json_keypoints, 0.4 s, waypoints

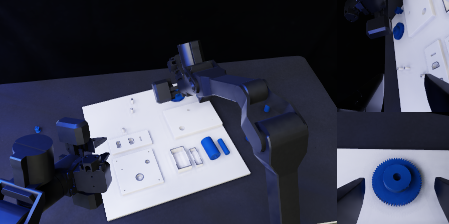R 547 -130 76, 69 15 -70, 22 -98 0, 57. L 278 80 185, 73 -56 -39, -47 0 -88, 33. Camera -109 -10 734, 65 -8 -76, -14 -99 -1
{"right": {"points": [464.2, -148.5, 160.0, 539.1, -92.6, 75.5, 555.7, -167.8, 75.5]}, "left": {"points": [190.4, 147.9, 231.5, 265.5, 80.4, 161.5, 290.3, 80.4, 208.0]}}

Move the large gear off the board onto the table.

{"right": {"points": [464.1, -148.4, 159.8, 539.3, -94.1, 75.2, 555.2, -166.0, 75.2]}, "left": {"points": [190.4, 147.8, 231.6, 265.2, 80.3, 161.1, 290.5, 80.3, 208.3]}}
